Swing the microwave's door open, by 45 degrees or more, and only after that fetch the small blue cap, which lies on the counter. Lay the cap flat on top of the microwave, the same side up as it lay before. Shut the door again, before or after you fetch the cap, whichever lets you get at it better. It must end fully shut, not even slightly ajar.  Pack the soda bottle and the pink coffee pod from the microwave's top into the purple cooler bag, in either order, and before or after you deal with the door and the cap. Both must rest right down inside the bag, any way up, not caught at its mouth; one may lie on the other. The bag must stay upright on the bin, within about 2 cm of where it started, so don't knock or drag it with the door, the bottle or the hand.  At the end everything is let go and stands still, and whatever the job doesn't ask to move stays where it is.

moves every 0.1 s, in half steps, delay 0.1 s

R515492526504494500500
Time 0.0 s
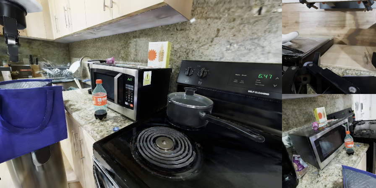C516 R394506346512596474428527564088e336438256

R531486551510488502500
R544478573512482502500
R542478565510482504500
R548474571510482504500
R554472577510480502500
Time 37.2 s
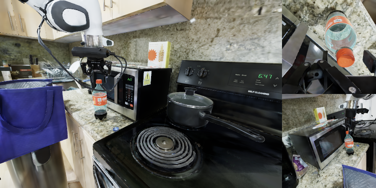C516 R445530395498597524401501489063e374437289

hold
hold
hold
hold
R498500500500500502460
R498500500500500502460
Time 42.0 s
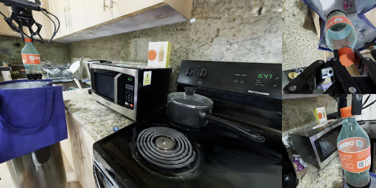C516 R343483415483597518420497440030e355435285

R425516534504500494490
R449544531504502496490
R473568529506504496490
R497560524506504496490
R508574516506506494490
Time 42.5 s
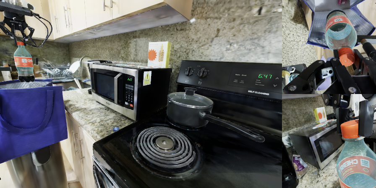C516 R332490418482597516421496439030e356436288

R510580512506504494490
R508590508508504492490
R506598504508502492490
R504600504508502492490
R504600502508500492490
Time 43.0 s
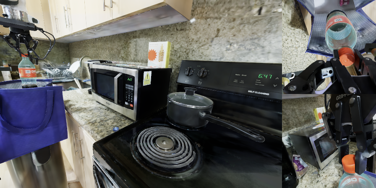C516 R333506419482597516420495440030e356436289

R506600502508500492490
R508600502508500492490
R508600504508498492490
R508600504508498492490
R506600504508498492490
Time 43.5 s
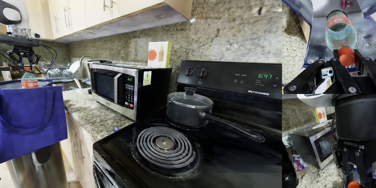C516 R333525419483597516419495441030e357437292

R506600504508498494490
R504598502508498494490
R504598502508498494490
R502598502508498492490
R502598504508498492490
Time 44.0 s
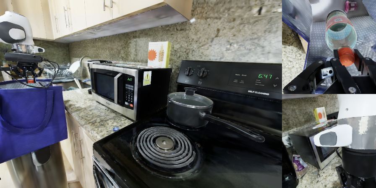C516 R333544419483597516420496441030e360439298

R500598504508498494490
R498590504508500494490
R498590504508500496490
R500592504506500494490
R500574502506500494490
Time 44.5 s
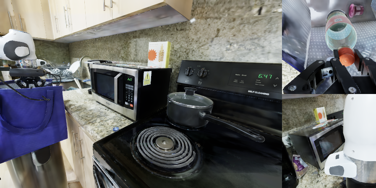C516 R333561419483597517420496440030e364442307

R500572504506500494490
R500562504508500496490
R500556504508500496490
R500550502508500496490
R498540502508500494490
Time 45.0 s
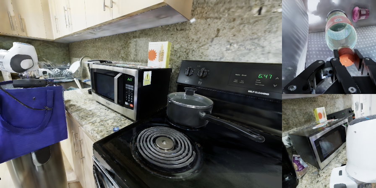C516 R334574419483597516420496440030e367447314

R498532502508500494490
R498526500508500494490
R498520500506500494490
R498518500506500496490
R498514500506500496490
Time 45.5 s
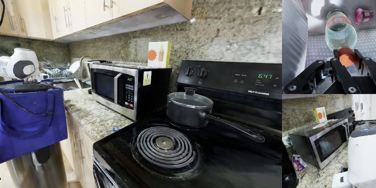C516 R334580419484597516420496441030e368449317

R498512500508498496490
R498512502508498496490
R498510500508498494490
R498508500506498494490
R498504500506500494527
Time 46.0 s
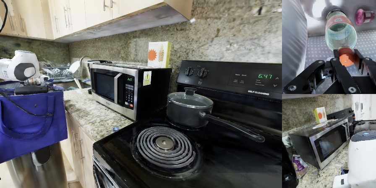C516 R334582420483597517420497441030e368450319

R498502500506500496527
R500502498506500496527
R500502498506498496518
R498502496506498496509
R498502494
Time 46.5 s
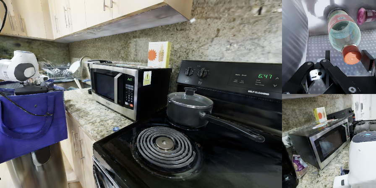C516 R333582420485597519420499440056e368450319

R500500494
R502498494
R504496496
R504494496
R504494498
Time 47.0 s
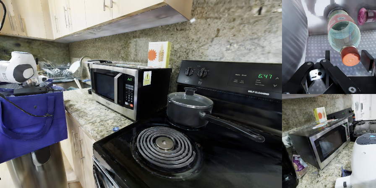C516 R333583420485597520420500440056e367450319

R502494498
R502496498
hold
hold
hold
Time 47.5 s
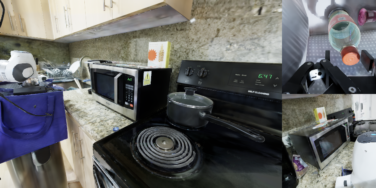C516 R333582419486597520420500440056e367449317

hold
R504458492
R510416484
R513376476
R517350468
R515336466
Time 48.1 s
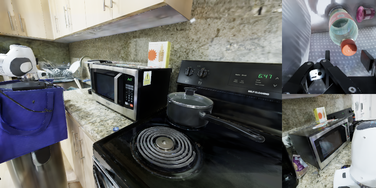C516 R335570419485597520419500442056e365445310

R511334464
R507332466
R505332470
R523336473500502502505
R541342475502508502505
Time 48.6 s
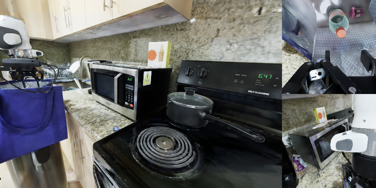C516 R338540414488597520418501443056e357436290

R563382476504514504505
R577420478506518504500
R583452478506520504500
R564476482504514504500
R566488480504514504500
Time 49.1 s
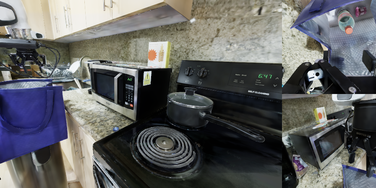C516 R353524410492596525410504456061e350434277

R568490480504518504500
R580490480506522504500
R566490486506518504500
R568488488508520504500
R570488490510522504500
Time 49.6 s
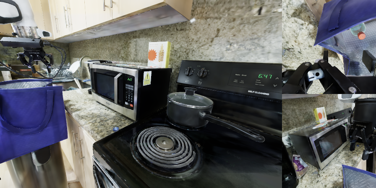C516 R367523405495596527406504467061e349434273

R580488488510526502500
R566490490510522502500
R568490490510522502500
R572490490510524502500
R582488488510528502500
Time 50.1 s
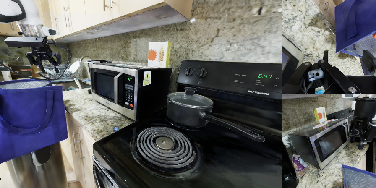C516 R381521402500595532402505483061e348434270

R568490492510522502500
R570490492510522502500
R574490492510524502500
R582488490510526502500
R570490492508522502500
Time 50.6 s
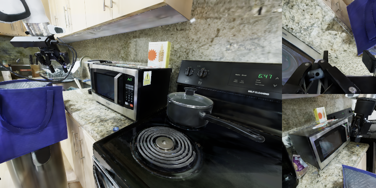C516 R397520399505593535400506500061e347434269

R572490492508522502500
R576490494508524502500
R586490492510526500500
R572492494508522500500
R576492492508522500500
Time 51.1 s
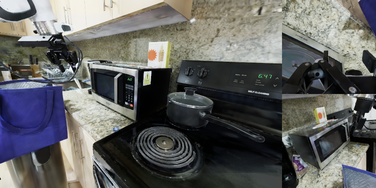C516 R411518395510592538401505516061e347434269

R580492494506522500500
R592492492508526498500
R578494496506520498500
R582496498506522498500
R586498498506522500500
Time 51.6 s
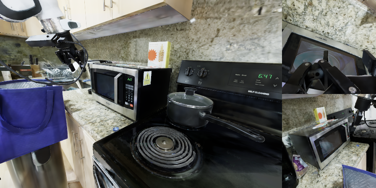C516 R425517391517590540405504531061e348434270

R596498498506526500500
R584498502504520500500
R588498506506522500500
R592498510506524500500
R598498508506526500500
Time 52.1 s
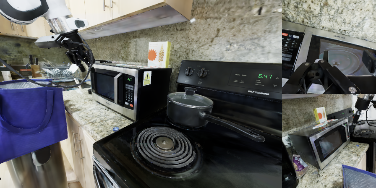C516 R439516387524589539412503547061e351434273

R588500510506520500500
R580504514506518500500
R570508518506516500500
R562510518504516500500
R556510519504512502500
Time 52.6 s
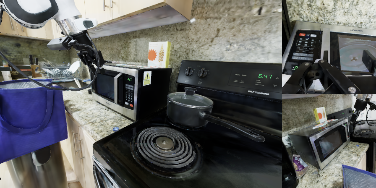C516 R452517385530587538419502559061e355434276

R549508521504510502500
R543506521504508500500
R541504521502506500500
R537504521502506500500
R537504521
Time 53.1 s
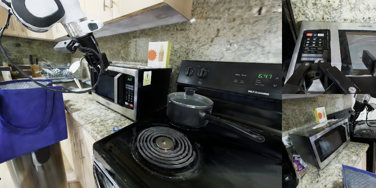C516 R457518384532587537423500564061e358434278

R537504521502506500500
R531504521
R525504521
R519502522
R517502522
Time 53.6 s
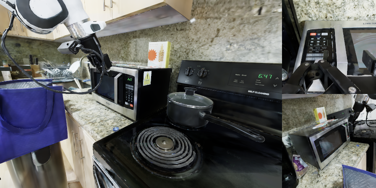C516 R460519384533587537425500567061e360434279

R515500522
R515500522
R514502520
R510502516
R506502510
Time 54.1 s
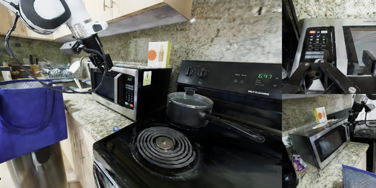C516 R461519386533587537425500566061e361434280

R502502504
hold
R496498496
R496498496
R496498496
R496498494
R498498494
R498498494
R498498494
R498498494
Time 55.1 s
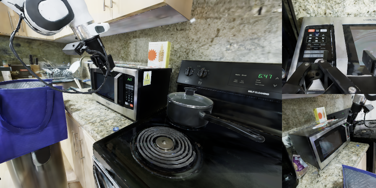C516 R462519387533587538425500566061e363434281

R498500494
R498502494
R498504494
R498504496
R498502496
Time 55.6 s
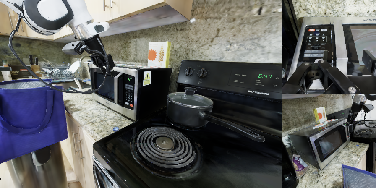C516 R462519387533587537425500566061e362434281

hold
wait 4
R510512514
R519522526
R527530535
R527528535
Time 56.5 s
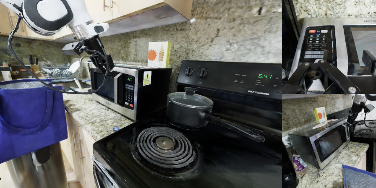C516 R462520387533587537425501566061e363434281

R527526541
R527520541
R525516541
R525514541
R523514539
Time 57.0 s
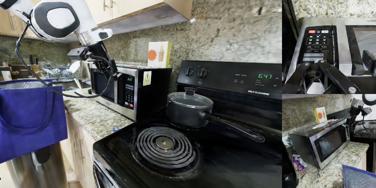C516 R465524389533587536425501566061e368435284

R521514540
R521514540
R519512538
R517510534
R513506528
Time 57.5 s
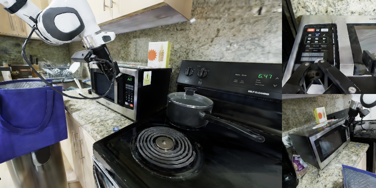C516 R467526392533587536425501566061e371436285

R511504526
R509502524
R509502524
R508502520
R508504514
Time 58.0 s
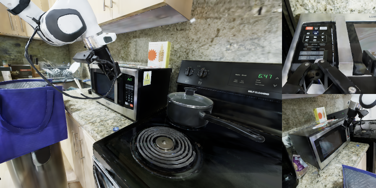C516 R468526394533587537425500566061e373436286

R506504508
hold
hold
R496498498
R496496496
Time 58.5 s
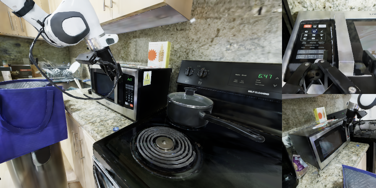C516 R469527396533587538425500566061e375437287

R496496496
R498498494
R498498494
R498498494
R498498494
R498498494
R498498494
R496500496
R496502496
R496504496
R496504496
R498502496
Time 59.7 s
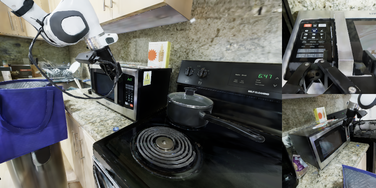C516 R469527395533587538425500566061e374437287

hold
hold
hold
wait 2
R500500500500498500460
R500500500500498500460
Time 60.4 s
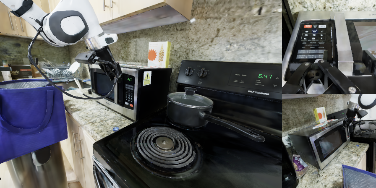C516 R468527395533587537425500566058e374437287

R500500500500498500460
R500500500500498500460
R500500500500498500462
R500500500500498500473
R498502502500498500475
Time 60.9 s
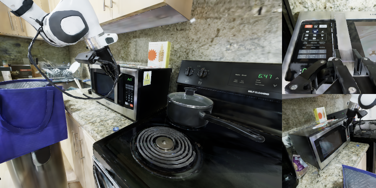C516 R469527395533587537425500566025e374437287

R498502502500498500475
R498502502500498500475
hold
hold
hold
hold
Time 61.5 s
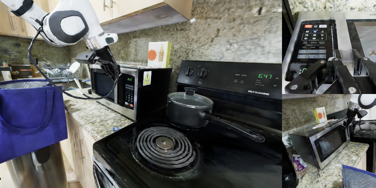C516 R469527395533587538425500566025e374437287

R488502494500504500490
R478502487500510500490
R453502467500520500490
R431502450500530500490
R425502446500530502490
R408502438498534502490
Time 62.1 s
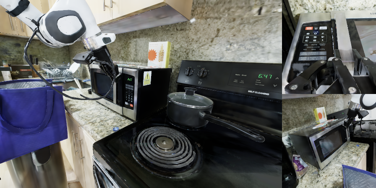C516 R465527392536586536429500570025e369436285

R398502436498536502490
R399502440498536500490
R397502447498536500490
R397502450498538498490
R399502456498536498490
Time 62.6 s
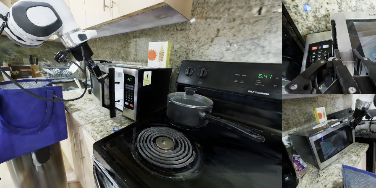C516 R450527382541587528444499583025e354434278

R397502462500536498490
R397502466500536496490
R399500470500534496490
R397500474500536496490
R395500479500536498490
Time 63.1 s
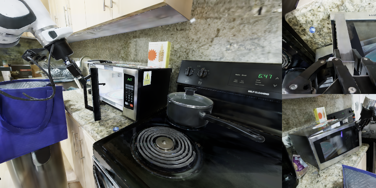C516 R433527375546587519462500592025e337437272

R398500482500534498490
R398500488500536498490
R396500493500536498490
R398500494500534498490
R400500500500534498490
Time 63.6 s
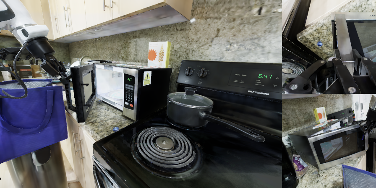C516 R415527372549587509481500598025e325441267

R408500504500532498490
R420500506500530500490
R432500506500526500490
R450500505500520500490
R456500507500518500490
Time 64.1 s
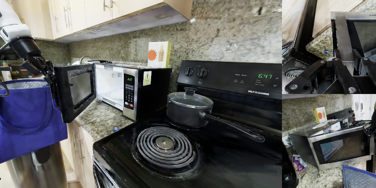C516 R401527372550586502495500600025e319444265

R462500507500518500490
R464500507500516502490
R466500507500516502490
R470500507500514502490
R470500507500514500490
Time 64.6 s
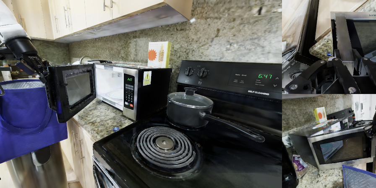C516 R396527373550586500500500600025e317445265

R470498507500514500490
R474498505500514500490
R480498504500512500490
R486498504500510500490
R488498502498510500490
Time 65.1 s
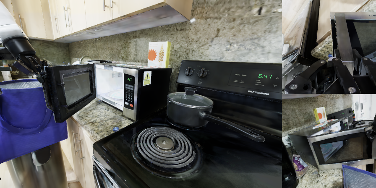C516 R394527373550586499503500600025e317445265

R490498502498510500490
R492498502498508500490
hold
R506498500
R508498500
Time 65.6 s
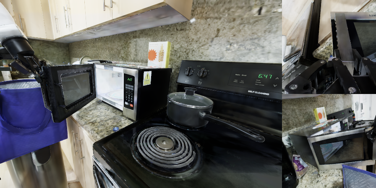C516 R391527374550586497506500600025e317446266

R508498500
R508498500
R506498500
R506498500
R504498502
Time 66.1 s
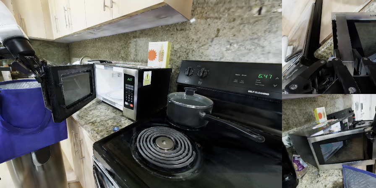C516 R392527374550587496507501600025e317445267

R504498502
hold
R528498497502492498490
R552498495502484498490
R580498492502474500490
R598500494502466500490
R598500496504464500490
R596500502504464500490
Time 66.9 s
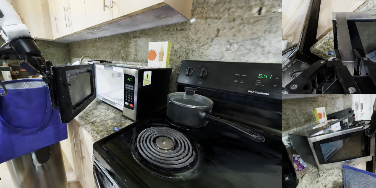C516 R405527372550587501496502600025e320443267

R594500506504464500490
R590500510504464498490
R592500514504464498490
R592500518502462498490
R591500520502464500490
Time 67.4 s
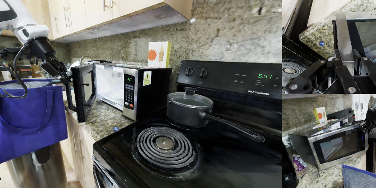C516 R422527373548587511477501597025e329439270

R591500526502462500490
R593500530502462500490
R591500532502462500490
R593500538500462498490
R593500542500462498490
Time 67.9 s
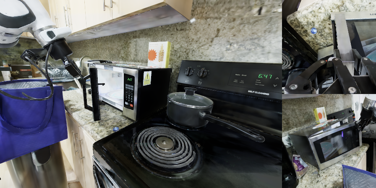C516 R438527377545587521458499591025e342436274

R589500544500462498490
R591500550500462498490
R591500556500460498490
R587500556500462498490
R577502556500464498490
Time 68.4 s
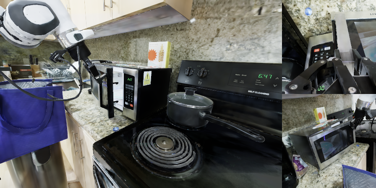C516 R454527384540587529442500581025e357434280

R567502552500468498490
R555502547500472500490
R547502543502474500490
R543502541502476498490
R541502539502478498490
